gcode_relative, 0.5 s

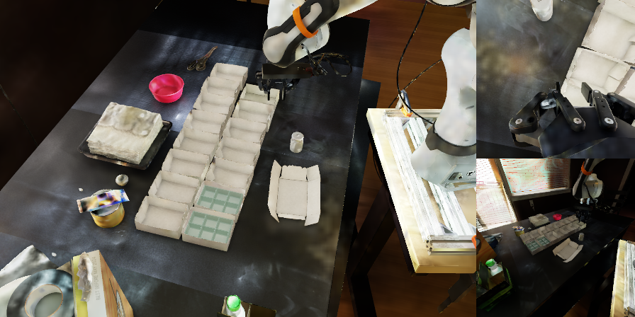R 447 -250 95, 0 0 -100, 100 2 0, 45. Camera 580 717 916, -1 -65 -76, -100 1 0

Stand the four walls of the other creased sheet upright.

G91 G1 X-2.5 Y152.1 Z-1.1 A0.2 B0.3 C50.1 S61.8
